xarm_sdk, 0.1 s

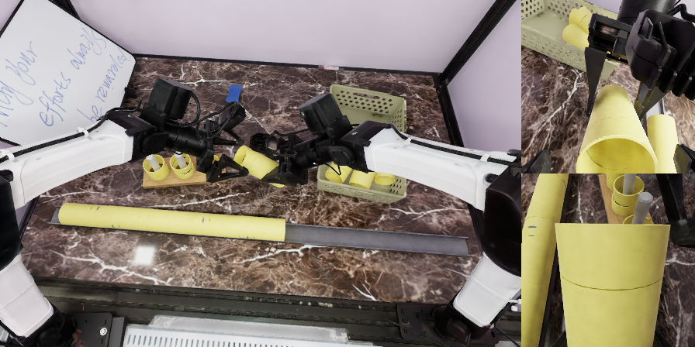R 325 -30 112, 7 74 -67, 99 -10 -1, 52. L 336 31 153, -5 -87 -49, -95 -11 28, 90. Camera 0 5 724, 45 -3 -89, -2 -100 2
right.set_servo_cartesian([325.4, -30.0, 111.9, -179.0, -47.7, 83.6])
right.set_gripper_position(474)
left.set_servo_cartesian([335.8, 30.6, 152.8, 149.9, -55.7, -58.1])
left.set_gripper_position(830)

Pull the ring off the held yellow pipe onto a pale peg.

right.set_servo_cartesian([326.5, -29.8, 114.0, -179.3, -47.9, 83.6])
right.set_gripper_position(104)
left.set_servo_cartesian([336.1, 30.6, 152.7, 150.1, -55.6, -58.1])
left.set_gripper_position(835)
